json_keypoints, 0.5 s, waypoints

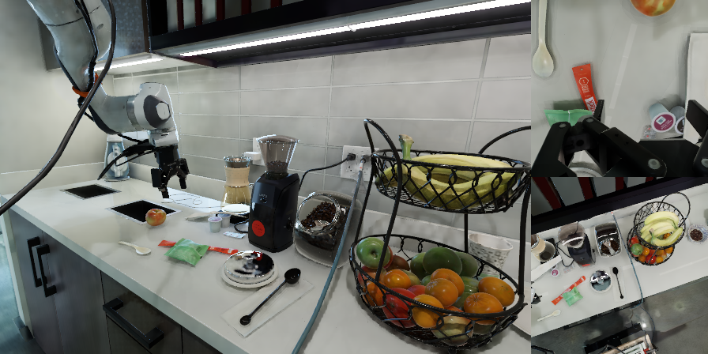R 581 203 148, 12 -7 -99, 98 19 11, 88. Camera 13 -479 402, 84 49 -22, 51 -86 3
{"arm": {"points": [565.8, 212.2, 266.6, 528.1, 193.0, 142.1, 633.1, 213.5, 153.6]}}

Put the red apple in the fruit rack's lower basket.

{"arm": {"points": [587.9, 323.6, 228.9, 537.4, 305.5, 108.8, 638.9, 341.3, 109.0]}}
